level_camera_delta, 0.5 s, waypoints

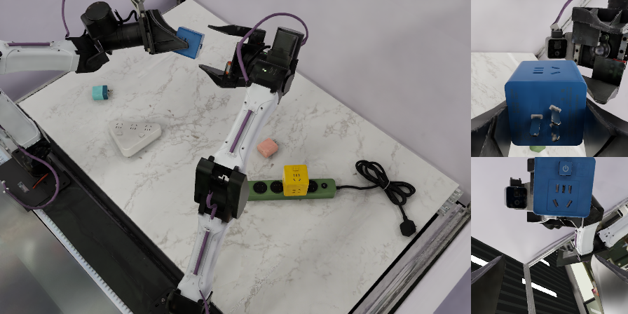R -52 798 836, -73 21 65, -27 79 -55, 86. L -121 839 900, 98 -16 6, -5 -63 -77, 60. Camera 1175, 0 83 56, 100 0 0

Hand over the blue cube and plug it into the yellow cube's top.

R501505503499500500501 L497478494504500493459
